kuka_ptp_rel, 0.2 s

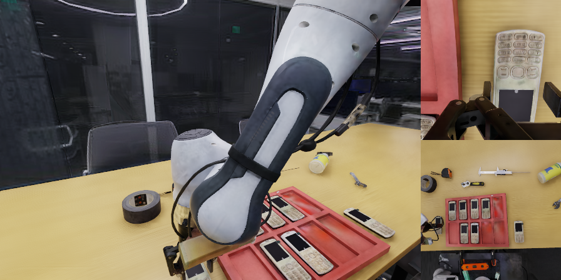R joints 34 24 4 -132 -9 156 45, 405 335 23, -1 0 -100, -1 100 0, 61. Camera 67 458 473, 86 -40 -31, -42 -91 0

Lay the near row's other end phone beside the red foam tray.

PTP_REL {A1 -0.26, A2 -1.75, A3 0.37, A4 -0.71, A5 0.32, A6 -1.06, A7 -0.22}
GRIP(67.8)
